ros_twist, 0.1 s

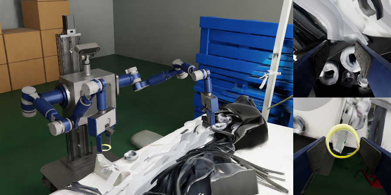R 534 -218 165, 0 0 -100, 32 -95 0, 59. L 620 497 104, 13 9 -99, -87 50 -6, 44. Base. Camera 1605 -913 869, -70 63 -34, 67 74 0

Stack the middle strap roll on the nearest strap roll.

right_twist: {linear: {x: 0.000, y: 0.000, z: 0.000}, angular: {x: 0.00, y: 0.00, z: 0.00}}
right_gripper: {position: 0.053}
left_twist: {linear: {x: -0.091, y: 0.257, z: -0.063}, angular: {x: -0.05, y: 0.07, z: 0.40}}
left_gripper: {position: 0.044}
cmd_vel: {linear: {x: 0.000, y: 0.000}, angular: {z: 0.01}}
